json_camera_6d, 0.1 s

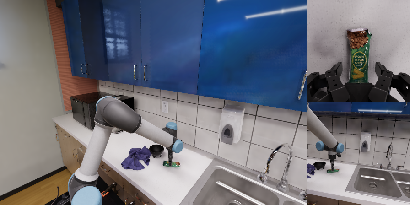R 125 435 1092, 0 96 28, -17 27 -95, 64. Camera 751, 0 -96 -27
{"arm": {"position": [0.125, 0.435, 1.092], "rotation": [0.986, 0.044, -0.163, -0.169, 0.272, -0.947], "gripper": 0.064}}

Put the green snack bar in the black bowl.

{"arm": {"position": [0.124, 0.443, 1.093], "rotation": [0.985, 0.047, -0.164, -0.171, 0.268, -0.948], "gripper": 0.064}}
